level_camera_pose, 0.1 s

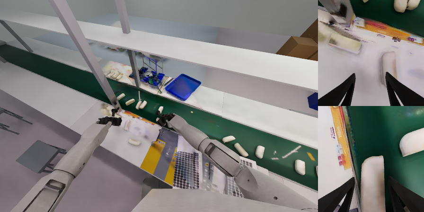R 6 889 476, -43 84 33, 63 1 78, 58. L -371 807 436, 6 84 54, 99 0 -11, 54. Base. Camera 918, 0 80 60, 100 0 0
R502722369457584533563501578058 L407702359506584554599500489054 B500500500

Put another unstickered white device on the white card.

R502724370458584533563501578056 L407702359506584554599500489055
